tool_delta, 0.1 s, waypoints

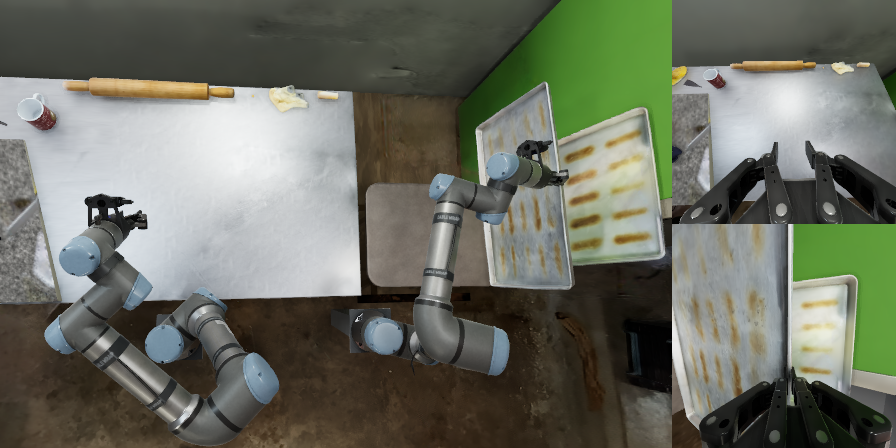R 853 1160 329, 88 47 1, 47 -88 0, 7. L -403 1214 206, 1 89 45, 100 -2 3, 46. Camera 1632, 14 98 16, 99 -14 0

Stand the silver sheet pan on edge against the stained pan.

R494502509500500500493 L500500500500500500499
